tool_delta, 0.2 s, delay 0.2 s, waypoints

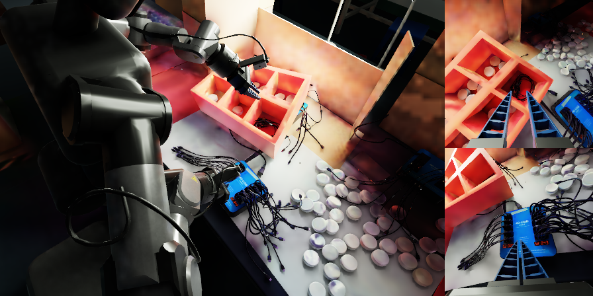R 14 778 451, 46 71 53, 50 29 -82, 4. L 129 645 754, 71 70 -1, -1 0 -100, 29. Camera 890, 0 79 61, 100 0 0

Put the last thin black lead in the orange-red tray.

done
